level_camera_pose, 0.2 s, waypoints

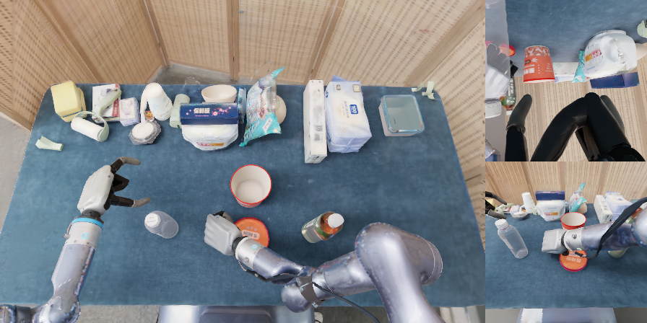R -31 814 100, 13 99 -5, -92 14 36, 15, tips -24 99 117, -38 119 132, -34 79 81, -47 80 67, -56 85 47. L -249 663 202, 86 36 36, -35 -10 93, 87, tips 29 71 135, 39 151 135, 33 86 75, 49 85 63, 61 85 46. Camera 828, 1 93 36, 100 -1 0
R492703275513599495408514536015t500500500i500500500m500500500r500500500l500500500 L438666301586536536465490593087t500500500i500500500m500500500r500500500l500500500

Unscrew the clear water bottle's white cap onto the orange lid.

R492702275512599495408513536022 L430676287593527524476497597085
